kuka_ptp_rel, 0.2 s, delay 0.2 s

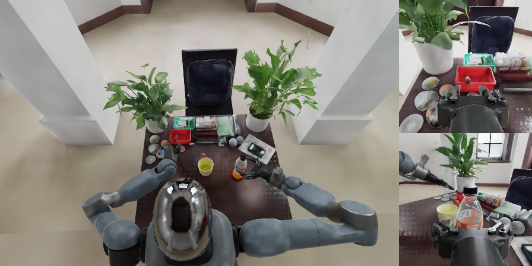R joints 33 3 -110 99 68 31 -25, 429 -280 160, 60 72 -34, 77 -64 0, 97. L joints 20 -53 36 -103 -80 17 -59, 607 105 117, 82 -4 -58, -5 -100 1, 47. Camera -92 -40 1299, 55 -1 -84, -5 -100 -2

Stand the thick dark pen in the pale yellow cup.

R: PTP_REL {A1 0.84, A2 -5.46, A3 1.93, A4 -0.07, A5 -1.00, A6 -1.72, A7 -5.27}
R: GRIP(103.2)
L: PTP_REL {A1 -0.80, A2 -1.18, A3 0.50, A4 3.56, A5 0.72, A6 -0.10, A7 2.69}
L: GRIP(45.7)
